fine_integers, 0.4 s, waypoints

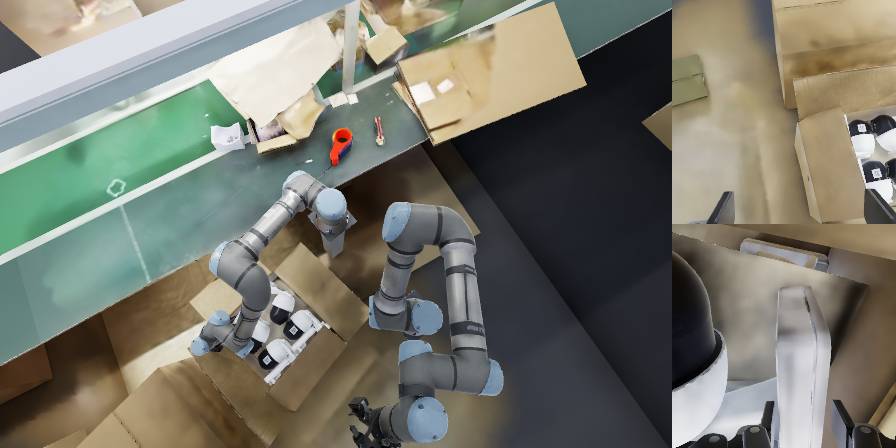R 665 -225 -291, -36 -12 -92, 35 -94 -2, 42. L 376 334 440, 49 1 -87, 0 -100 -1, 88. Camera 242 56 1419, -16 -21 -96, -78 62 0
66467,-22510,-29087,29845,5463,-5967,4246,37583,33404,43960,-30302,4,-7881,8760

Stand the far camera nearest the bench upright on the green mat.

66462,-22378,-30329,29840,5492,-5995,4193,37583,33404,43962,-30301,4,-7881,8760
